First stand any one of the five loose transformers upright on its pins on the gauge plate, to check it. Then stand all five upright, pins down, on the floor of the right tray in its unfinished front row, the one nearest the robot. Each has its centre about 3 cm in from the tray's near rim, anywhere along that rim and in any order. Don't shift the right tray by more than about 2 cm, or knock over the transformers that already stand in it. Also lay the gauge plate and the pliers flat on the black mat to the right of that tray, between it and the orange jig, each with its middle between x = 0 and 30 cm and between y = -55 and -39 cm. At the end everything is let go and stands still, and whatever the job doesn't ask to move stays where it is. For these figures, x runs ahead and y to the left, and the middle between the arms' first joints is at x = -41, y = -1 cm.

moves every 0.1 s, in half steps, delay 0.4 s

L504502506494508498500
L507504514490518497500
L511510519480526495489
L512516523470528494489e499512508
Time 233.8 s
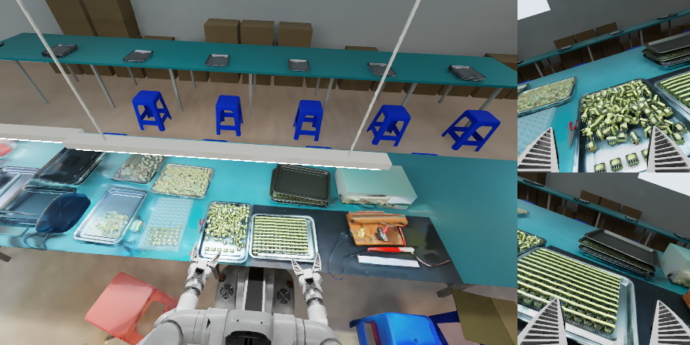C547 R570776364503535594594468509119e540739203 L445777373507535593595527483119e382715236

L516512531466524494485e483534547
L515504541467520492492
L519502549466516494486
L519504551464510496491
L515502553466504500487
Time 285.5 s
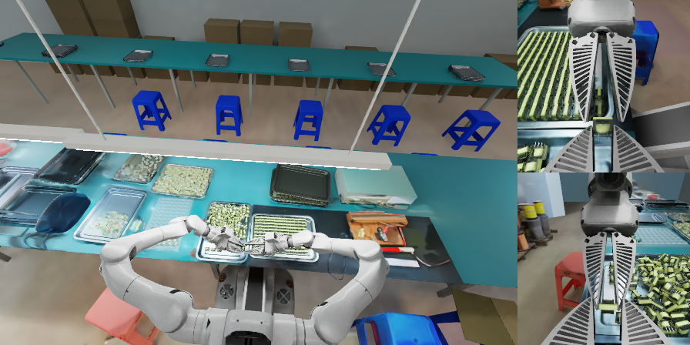C547 R492791379411545505505499600035e617704324 L488796378571571496494500400023e387683328

R500500500500502500491
R500498500500500500496
R500498500500500500495
R500498502500500500495
R500498502500500500505 L500500500500500500514
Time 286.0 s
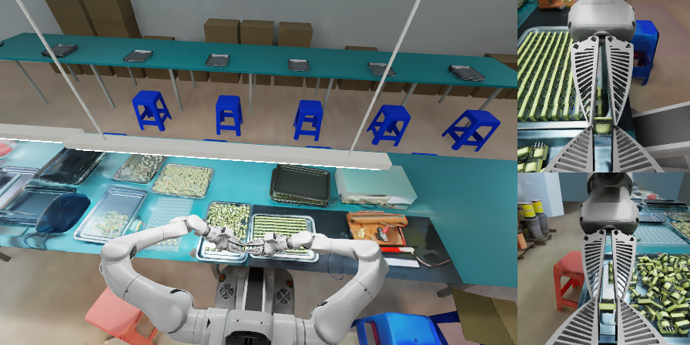C547 R491792379411545506506498600022e616705324 L488796379571571497494501400022e388682328

L500500500500500500509
L500500500500500500505
hold
hold
hold
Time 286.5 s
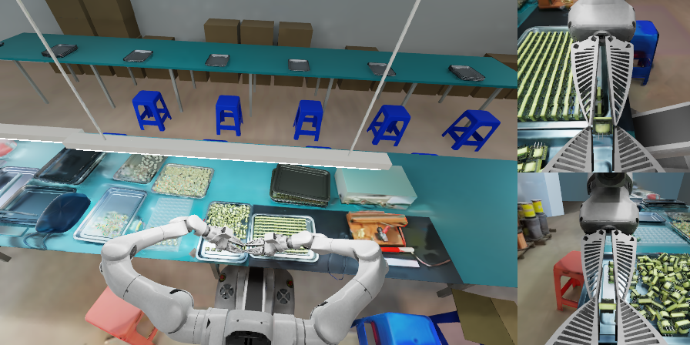C547 R491792379411545506506498600022e616704324 L489796379571571497494501400029e388682329

R510490499 L488490501
R520478499 L478478501
R530480500494516494500 L468480502494486506500
R536488502487530489500 L462488502489472513500
R538490506483540485500 L462492504485460517500
R539490508483544483500e532476436 L460494507483456519500
R538494506483544481500e528484440 L460500505483454521500e496470476
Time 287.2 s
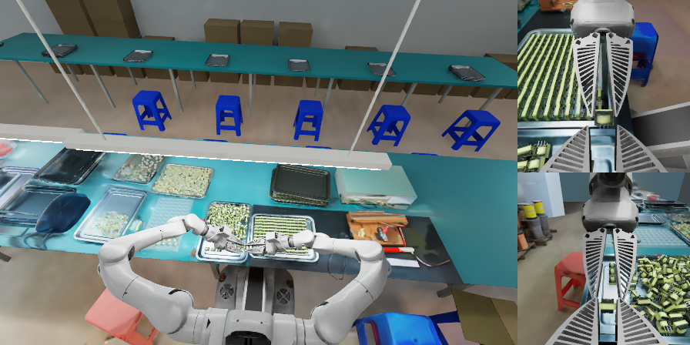C547 R494790379411545507508499600022e618702321 L486793379571571497496500400032e386681326

R540498503481546481500 L458506503483454521500e505466490
R540500501481546481500 L458502507483456523500
R540504497481544481500 L458506505483458523500
R540506497483542481500 L458514499483458523500
R538506498483542481500 L458518497481456523500
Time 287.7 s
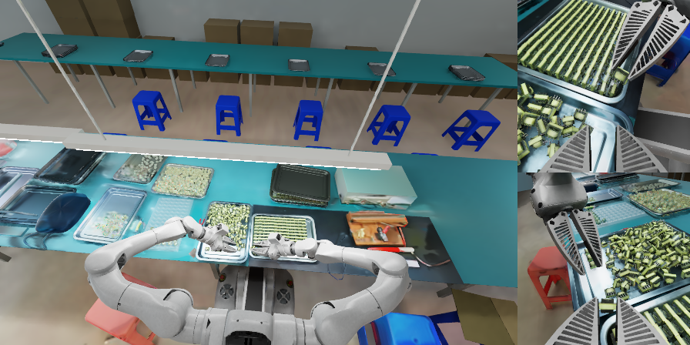C547 R503789380425560529543511590022e625696309 L477793379558581509533487407032e383677318

R536510496481542481500 L458520497481456523500
R536512496481542481500 L456522501481458523500
R534516498481542481500e471490554 L458522501481458523500
R534520494481542481500e464494560 L460520505481456523500
R533530488479544481500 L462524502481456523500
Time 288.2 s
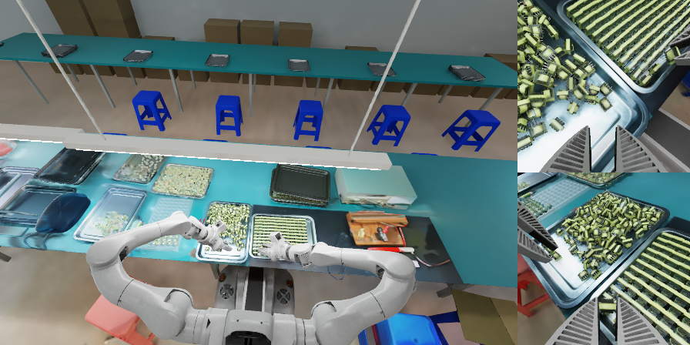C547 R514791380451576542577516562022e624691309 L468795380537592516570483431032e388669322

R531530490479544481500 L464526504483456523500e545496545
R530532494481542481500 L468528504483458521500e545504545
R526532496481540483500e426474569 L472532500483460519500
R514530497485532487500e431470556 L478532501489472515500
R506518508493522488500 L484532501493482510500
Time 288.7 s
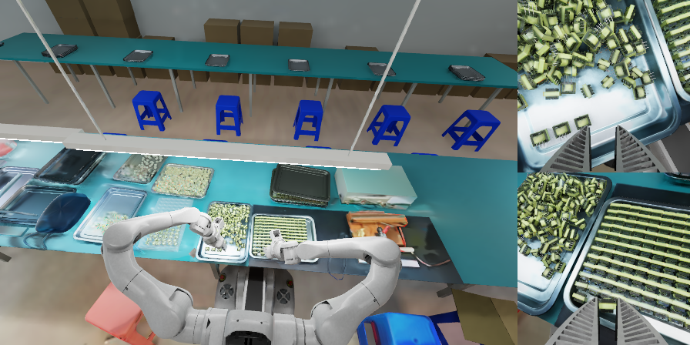C547 R523794379481589541597509524022e616686323 L458800380513599509594490467032e399663332

R502508506498510494500 L492520497496492504500
R502506498e488494507 L498510498
R502504498e494494502 L500504498e506498504
hold
hold
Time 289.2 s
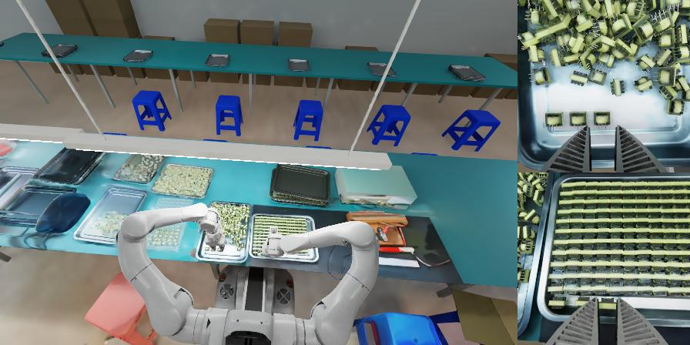C547 R527799379502595532600500496022e602682336 L453806381500600501600500493032e407664340

L504500502
L504500500
hold
hold
hold
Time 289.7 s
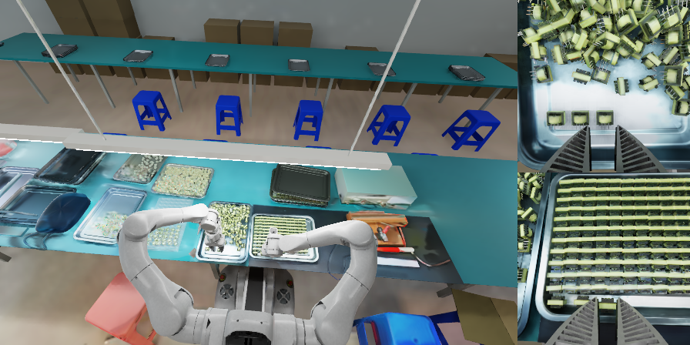C547 R527800378502595532600499495022e601682337 L453807381499600500600501494031e408664341

hold
L502512502
L504522504
Re488476503 L504528502
Re484472503 L504526502
R500506504 L502522502
R504526498 L500516502
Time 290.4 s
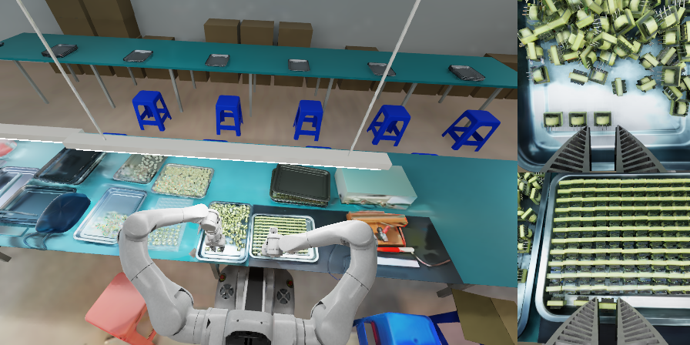C547 R527800378502595532600499495022e601681337 L453808381500600501600500494031e409664341

R504536496 L500508502
R500536496 L500504502
R500530496
R500526496e485496509
R500516498e486492507
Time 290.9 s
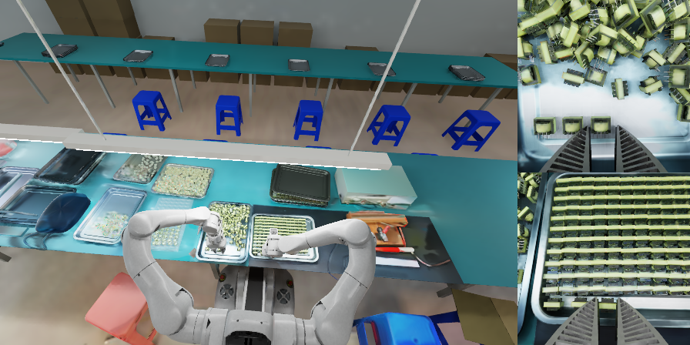C547 R528802378503595532600499495022e599680338 L454813381499600500600501494031e410667344

R500504498
R500500500498500500514 L500500502500500500485
R500500500498500500509 L500500502500500500485
R500500500500498500505 L500500500500500500494
L502500498500500500495
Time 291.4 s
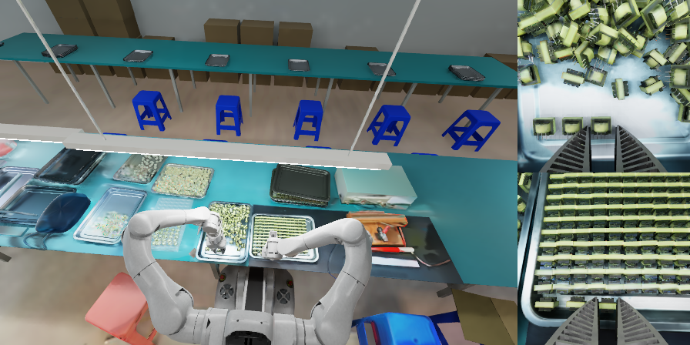C547 R528808378502595532600499495022e597682340 L454813381499600500600501494031e410667344

L502500498500500500495
L500500498500500500505
R500480498 L500478500
R500458498 L500456500
R496448500506486506500 L504448498504512496500
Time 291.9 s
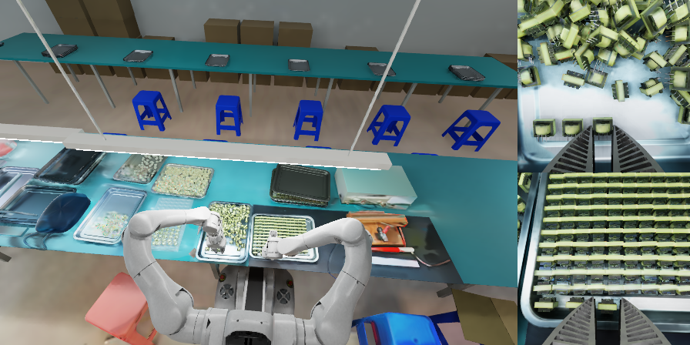C547 R528808378502595532600499496031e597681339 L454813381499600501600501494023e410667344

R496452502513474509500 L508450499509526489500
R490456503517462515500 L518456499515538483500
R482456505519456517500 L524462494517544479500
R476458504521454519500 L531468490515544477500
R472460504521456519500 L538472492515544479500
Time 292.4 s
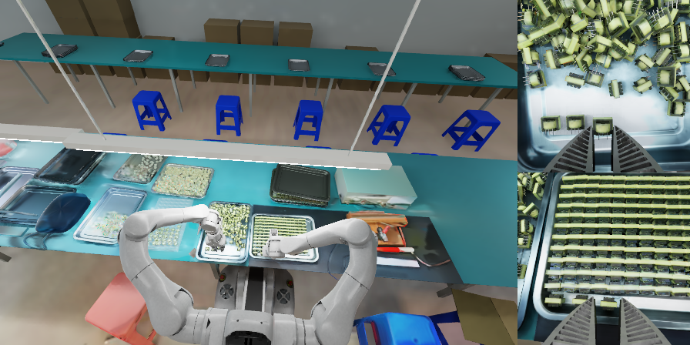C547 R528801378498594534600501502031e601677335 L454806382501600503599499488023e407664340

R466466502521456519504 L540478491517544479500
R464470504521456519500 L541482489517544479500e447542457
R464478502519456517500e546548443 L543486487515544479500
R464480506521456517500e543564447 L543496483513544479500
R466492502519456519500 L543498483513544479500
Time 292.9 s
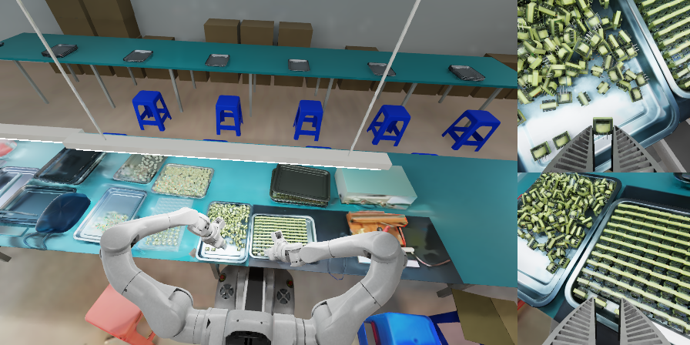C547 R522793379469585543591512540031e615673319 L461799382521597514585488449023e394665329

R468500498517458517500 L545496489515544477500
R466500502517458517500e513564487 L547496489515544477500
R464502500517456517500e510570497 L547498487515544477500
R470514498517458517500 L548500491517544479500
R466514494517458519500 L544502491517544479500
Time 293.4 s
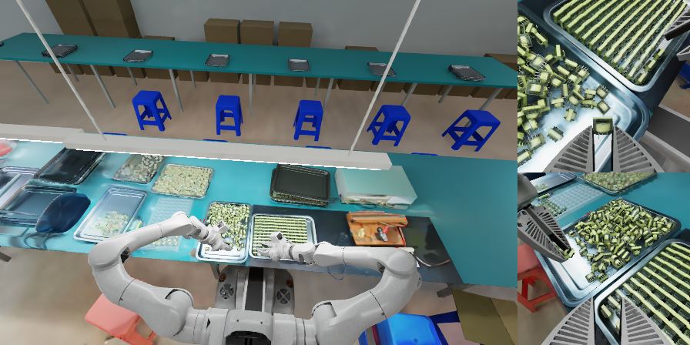C547 R511787379439570538564514576034e624683308 L471796381544589514555486418023e385674321

R464514494517458517500 L542504491515544479500
R465516492517458515500 L540506491513542481500
R473518492513466511500 L532506492511532485500
R481518491506476508500 L522508493507524490500
R492514493502488504500 L510506495504512494500e515500521
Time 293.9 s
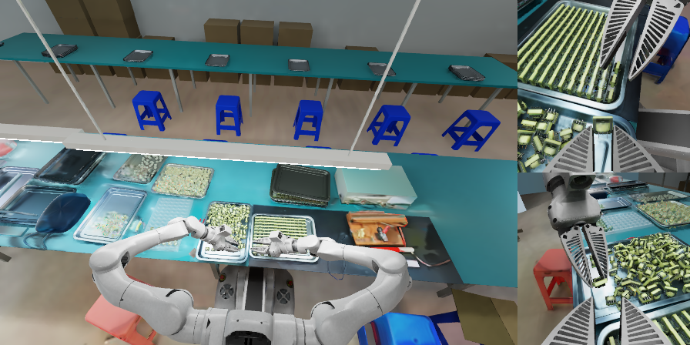C547 R501785380418553521528505596034e624695311 L483795380563577505516494401023e384680321

R498510494e498518502 L504504498
R500508496 L502498504
R504510496 L503494508
R502508496 L500496506
R502506496 L500496506
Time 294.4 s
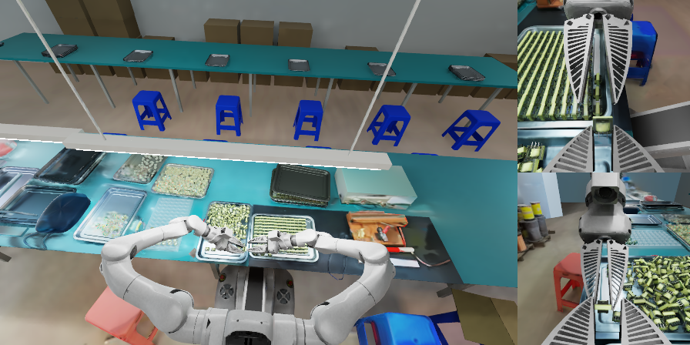C547 R495786380411544507507499600034e619702320 L488796378571571495494500400023e388682329

R502506498 L500498504
hold
hold
hold
hold
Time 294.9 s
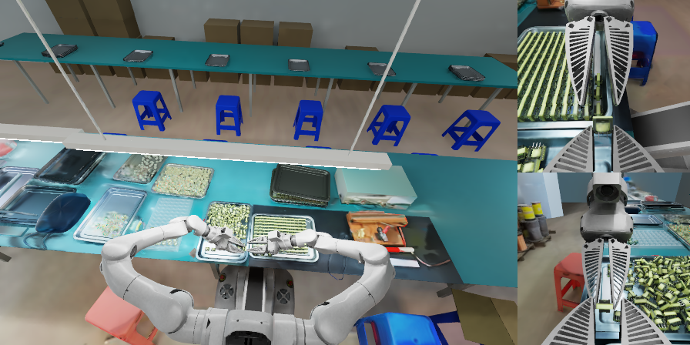C547 R495787380411544507507499600034e619703320 L488796378571570496494500400022e388682329

R492508501
R486516499
R482518499
R482516501
R484512501
R488508501 Le508490507
R492502501 Le508490507
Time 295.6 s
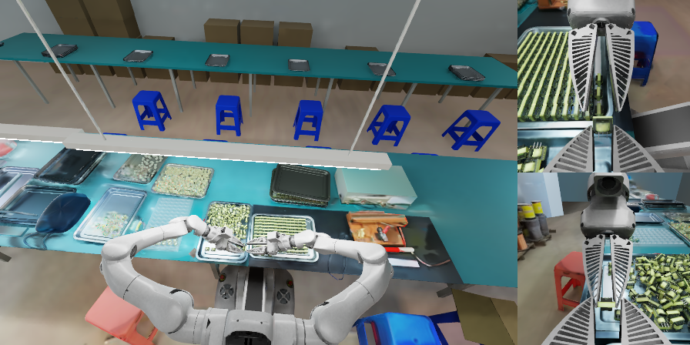C547 R494789379411545506507499600034e619704321 L488796378571570496494500400023e388682329

R496500502 L502494504
R498498502502500500483
R498498502502500500483 L500504496
R498498500500498500492 L500504498
R498496500500498502495
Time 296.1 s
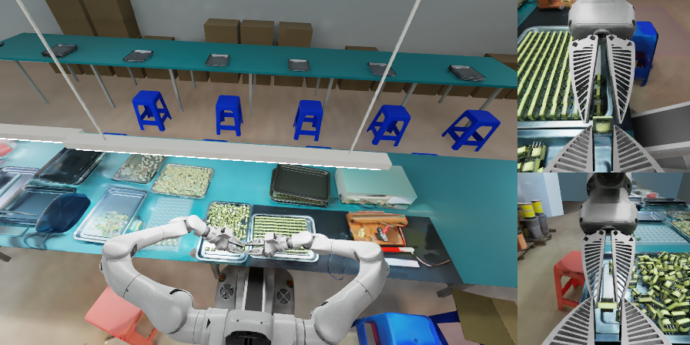C547 R492792379411545506506499600034e617706323 L488796379571570496494501400023e389681330

R496494500500500502495
R496494500500500502495
R496496500500500500505 L498500500500500500514
R498496500 L500500500500500500508
R498496502 L500500500500500500505
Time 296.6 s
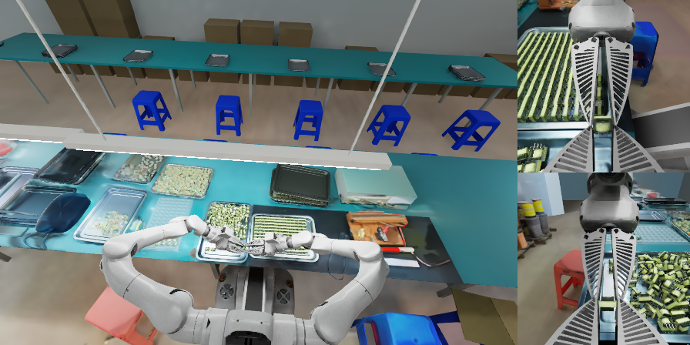C547 R492792379411545506506499600023e617706323 L489796379571570496494500400023e389680330

hold
hold
hold
R512490501 L490488501
R524480498 L478478501
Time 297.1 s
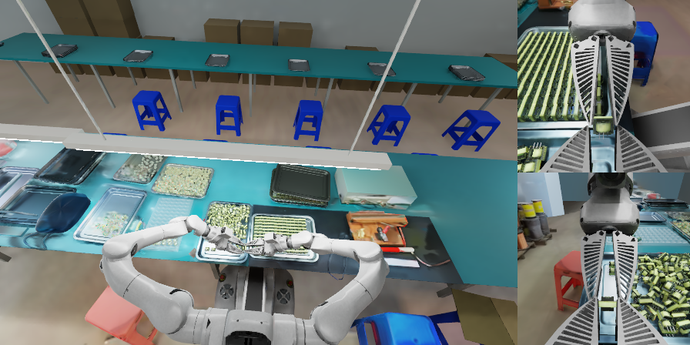C547 R491792379411545506506499600023e617705323 L489796378571570496494500400031e389680329

R536484498494516494500 L466480502494486506500
R542490499487528489500 L458488505489474515500
R548490503485538485500 L456490507485462519500
R551490507483544483500e537480423 L454494507485456521500
R550494505481546483500e529490426 L452500505483454521500
R550498503481546483500 L452502505483454521500
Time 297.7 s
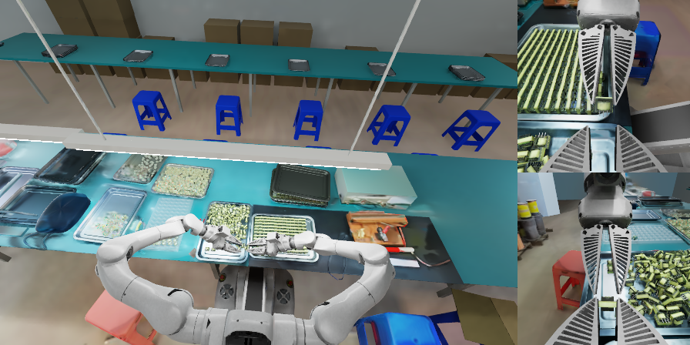C547 R496789379413547510512502599023e620702318 L484793379569572498500497400031e386679325

R552502499481546481500 L450506503483456521500
R550502499481544481500 L450508501483456523500e514462505
R550504497481544481500 L450512499483456523500e523458517
R550508497483544481500 L446512503484458525500
R548508495483542481500 L446514503483458523500
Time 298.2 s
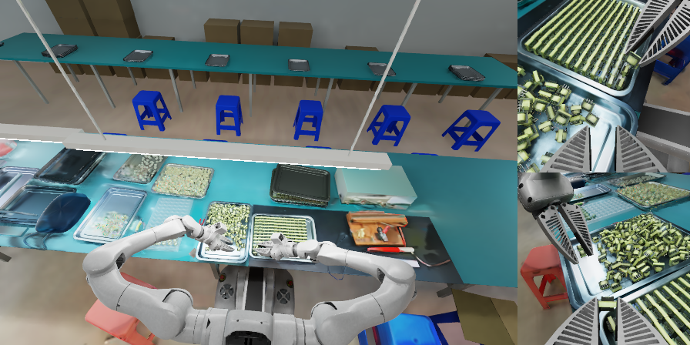C547 R509789379429563532550513585023e627697304 L472793380554584511540486409031e383675317

R548510495481542481500 L446518503481456523500
R546512495481542481500 L448522499481456523500
R546516497481542481500 L448522501482458525500
R544522493479542481500 L452524503481458523500
R544526493479544481500 L452524505483456523500e543494543
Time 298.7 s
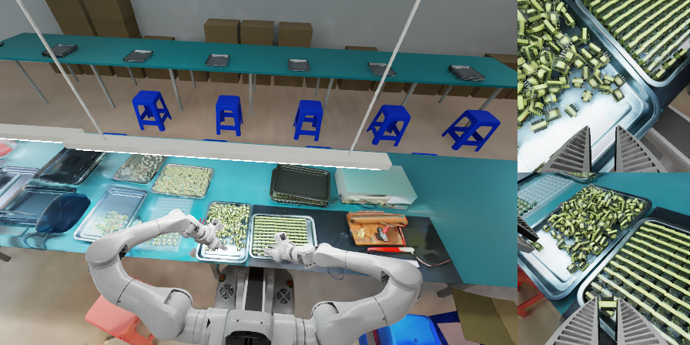C547 R522791379456579543582515555023e626693304 L461796381532594515575484436031e388666321

R542530495481542481500 L454528503483458523500e541502543
R540536495481540481500 L462532500483460521500
R526534494485532485500e444470564 L472534502489472515500
R514530495489522489500e445466554 L478534499493484508500
R506512504496510494500 L488522497496494504500
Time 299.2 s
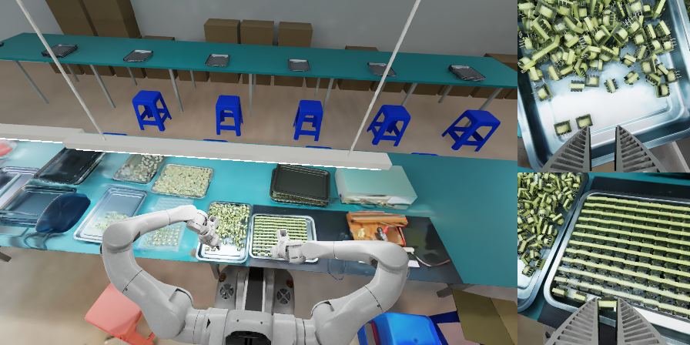C547 R533794378486591539598508517023e619685318 L450800381509599507596494473031e399662331

R502502506 L494510496
L500504496
L500504496
L500502496
L500502496
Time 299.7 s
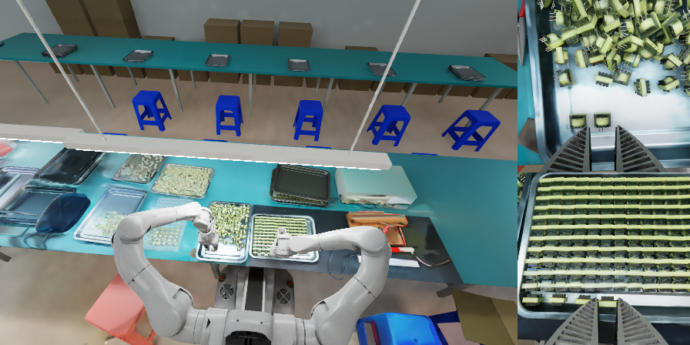C547 R538800377502595531600499496023e609680330 L444806382499600501600501491031e405663338

L500502496
L500502496
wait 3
L502512500500496500500
L504522502500492500500
Re484472505 L504528500500494498500
Re480464507 L502526500
R499508508 L502520502
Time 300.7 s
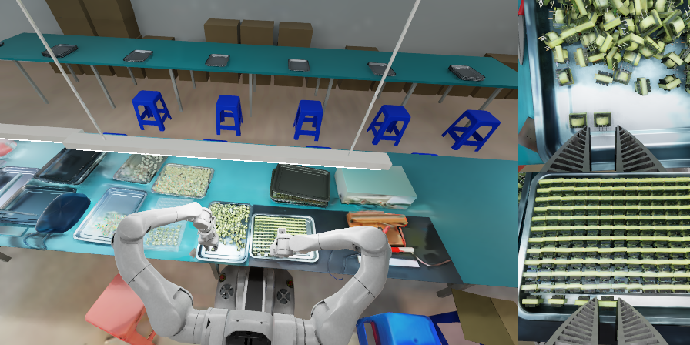C547 R538800377502595531600499495023e609680330 L444807382499600500600501491031e405664339

R502528500 L502516506
R502540494 L502508506
R500540494e481500517 L502502506
R500532496e479494517 L503498508
R500524498 L503498508
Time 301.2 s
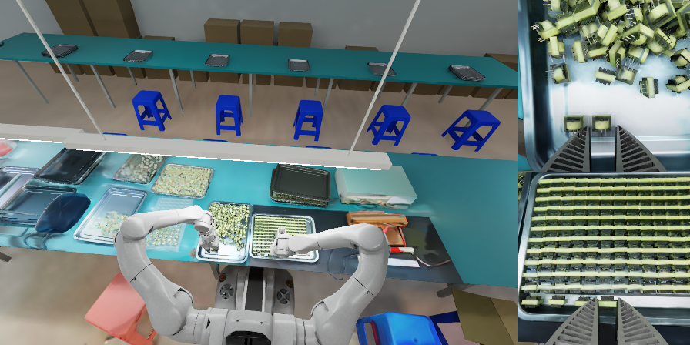C547 R538801378502595531600499495023e607677331 L444812381499600500600501494031e406666340

R502516496 L502500506
R502510496 L502500506
R502504498500500500514 L502498506500498500485
R502504498500500500508 L502498504500498500485
R500502500500500500504 L502500500500500500493
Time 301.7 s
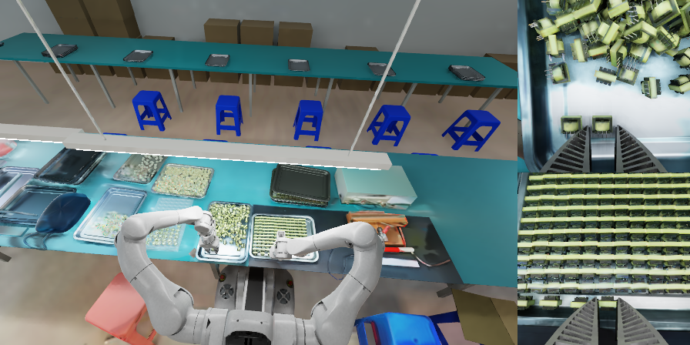C547 R538807377502595531600499495023e604678333 L444813381499600500600501494031e406667341

L500500498500500500494
L500500498500500500494
L500500500500500500494
R502478500 L500478500500500500504
R502456500 L500456500
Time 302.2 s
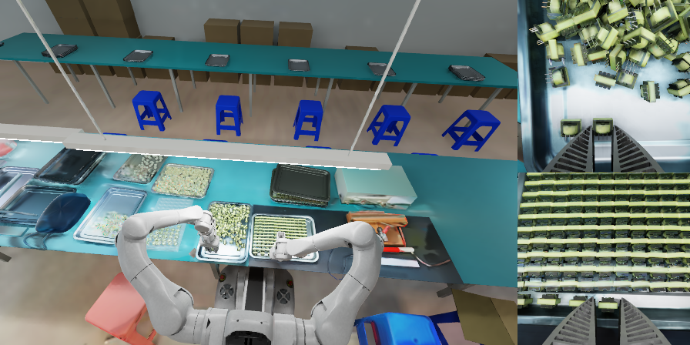C547 R537808377502595531600499496030e604678333 L445813382499600500600501494023e406667341

R494446500506486504500 L506446498504514496500
R488446501513472509500 L512448499509526489500
R478450501517462515500 L526454498515538483500
R468450504521456519500 L538460496517544479500
R460456505521454519500 L548466493517546477500e436528446
R454460503521454519500 L552472493517544477500e441536450
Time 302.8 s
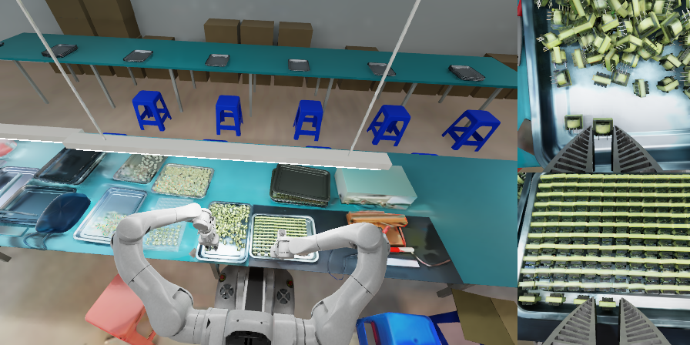C547 R538801377499594533600501501030e607674329 L445806382501600502599499488023e403664337

R452468503521454519505 L551486485515544479500
R450474501521454519505e546558439 L551490483515546479500
R452480505521456517505e543576445 L553492485515546479500
R454490501517458517500 L553494485515544479500
R452496499517456519500 L555496486515544479500
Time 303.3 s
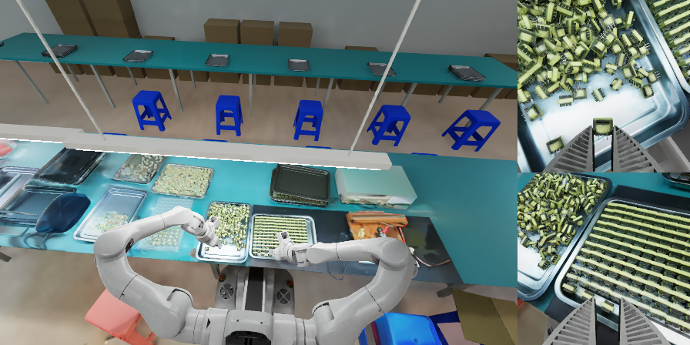C547 R529792378469585543591512540031e619672312 L455797383522597514586488450023e390667325

R456502499517456517500e515568483 L557494488515544477500
R454502501519458517500e510572493 L555498488515546477500
R458512495515458517500 L555500488517546479500
R454512495515456519500 L554500491517544479500
R454512497517454517500e483544549 L554502491517544479500
